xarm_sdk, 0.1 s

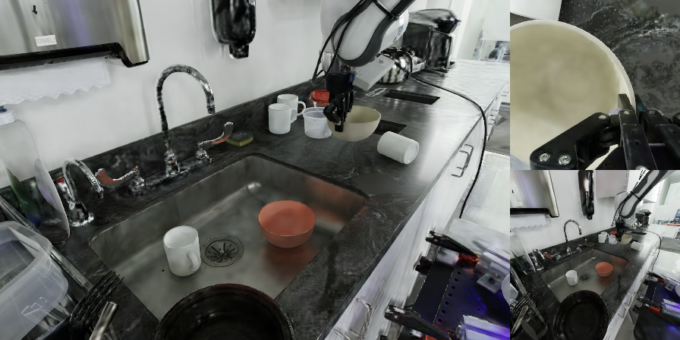R 498 -176 251, -1 -21 -98, 3 98 -21, 5. Camera 152 577 571, 58 -65 -49, -76 -65 -3
arm.set_servo_cartesian([497.9, -175.8, 251.4, -167.9, -0.2, 178.3])
arm.set_gripper_position(47)

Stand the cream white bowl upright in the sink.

arm.set_servo_cartesian([505.1, -175.1, 278.1, -168.5, 0.1, 179.2])
arm.set_gripper_position(1)
